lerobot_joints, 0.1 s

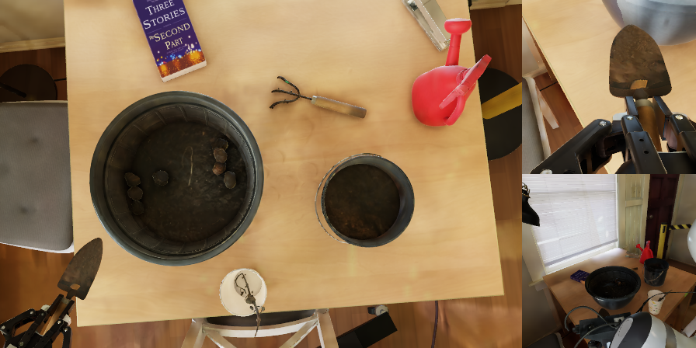R joints 22 38 23 -103 -73 106 -40, 577 272 134, 50 -63 -59, -80 -61 -2, 21. Camera 549 -159 947, 9 0 -100, -46 -89 -4
{"j1.pos": 22.3, "j2.pos": 38.0, "j3.pos": 23.0, "j4.pos": -103.2, "j5.pos": -73.1, "j6.pos": 105.8, "j7.pos": -39.9, "grip.pos": 24}

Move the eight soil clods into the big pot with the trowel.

{"j1.pos": 22.1, "j2.pos": 46.7, "j3.pos": 19.1, "j4.pos": -97.9, "j5.pos": -78.5, "j6.pos": 109.9, "j7.pos": -38.0, "grip.pos": 0}
